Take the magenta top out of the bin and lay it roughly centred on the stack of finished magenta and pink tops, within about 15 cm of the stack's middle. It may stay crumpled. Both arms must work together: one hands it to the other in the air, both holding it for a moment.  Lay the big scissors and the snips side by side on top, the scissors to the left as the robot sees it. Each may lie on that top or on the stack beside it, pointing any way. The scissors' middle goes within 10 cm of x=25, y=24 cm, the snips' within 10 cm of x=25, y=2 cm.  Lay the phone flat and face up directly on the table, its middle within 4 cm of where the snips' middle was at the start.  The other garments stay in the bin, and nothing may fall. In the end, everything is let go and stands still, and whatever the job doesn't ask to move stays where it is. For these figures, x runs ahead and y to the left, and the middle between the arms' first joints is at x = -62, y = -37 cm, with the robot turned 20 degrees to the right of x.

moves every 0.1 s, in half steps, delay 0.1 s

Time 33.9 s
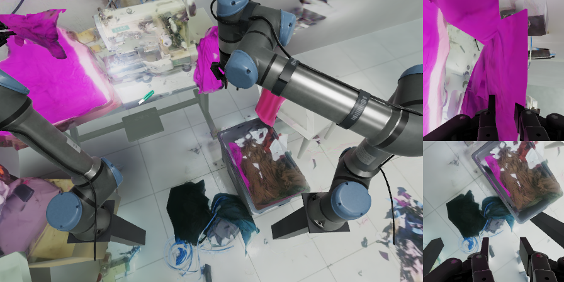C564 R524677391508600497597491477035 L312678466564539566528408528020

L492540566
L499520530
L501508507
hold
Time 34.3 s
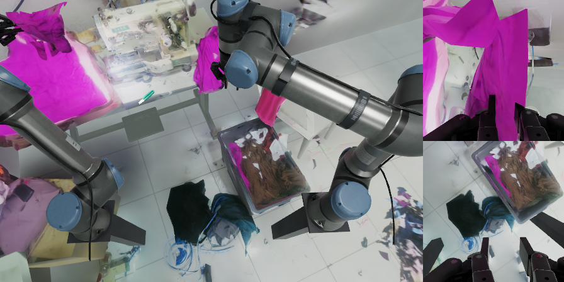C564 R524677391508600497597491477035 L311684477565538566527407526020

hold
hold
hold
hold
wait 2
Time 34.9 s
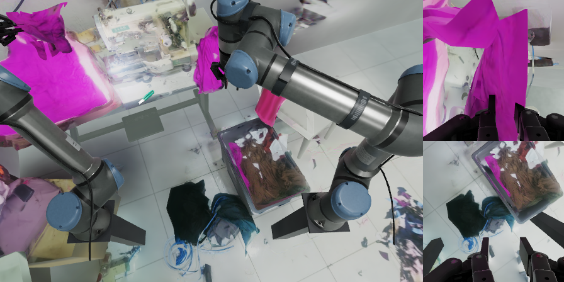C564 R524677391508600497597491477035 L311684477565538566527407526020

hold
hold
L494516489
L477556456
L460608408497500501490
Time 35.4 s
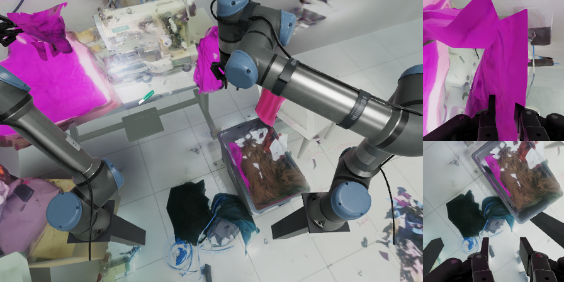C564 R524677391508600497597491477035 L310687476566538566527407526020

L455648363
L470662336
L491660326
L513638337
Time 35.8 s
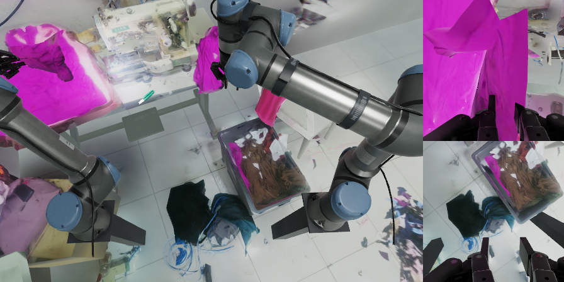C564 R524677391508600497597491477035 L304714451565538565527408528020

L523604365503500499490
L520562413
L510524461
L502504490
